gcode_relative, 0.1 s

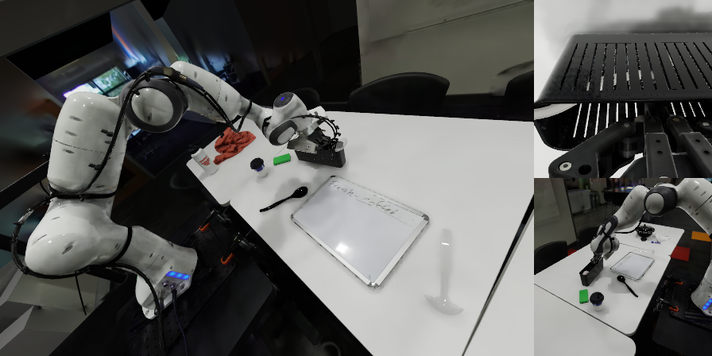R 766 -83 94, 40 3 -92, -6 100 1, 3. Camera 250 -541 610, 30 72 -63, 66 -63 -41

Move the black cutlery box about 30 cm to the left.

G91 G1 X-0.5 Y-0.2 Z-0.8 A0.0 B0.0 C0.0 S0.1
